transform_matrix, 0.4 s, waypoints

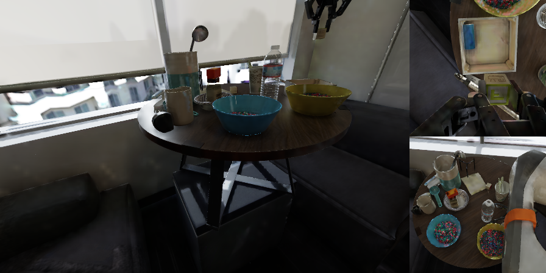R 527 -231 238, 0 -1 -100, 72 70 0, 29. Camera 203 501 202, 73 -49 -47, -58 -82 -6
matrix: -0.696 0.718 0.004 0.527 0.718 0.696 -0.009 -0.231 -0.009 -0.003 -1.000 0.238; gripper: 0.029

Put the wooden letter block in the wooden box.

matrix: -0.741 0.672 0.007 0.534 0.672 0.741 0.000 -0.238 -0.005 0.005 -1.000 0.121; gripper: 0.000
